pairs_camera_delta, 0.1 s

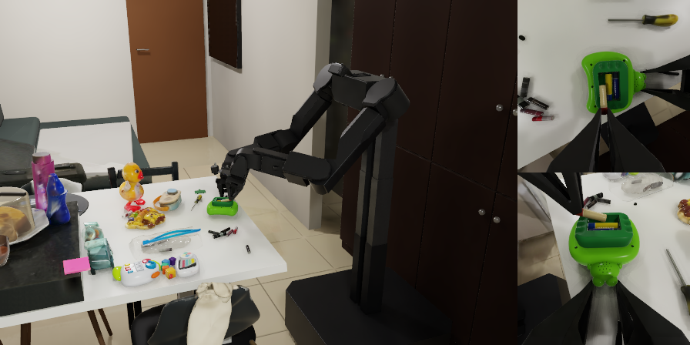R -133 118 2025, -9 83 -55, -99 -3 12, 34. L -105 93 1909, -28 87 41, 16 -38 91, 9. Camera 820, 0 -94 -34

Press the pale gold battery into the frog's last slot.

R: position x=+0 y=+0 z=+0 grip=-13 | L: position x=-12 y=-9 z=-2 rotation rx=-0.8 ry=+0.0 rz=+1.1 grip=-9
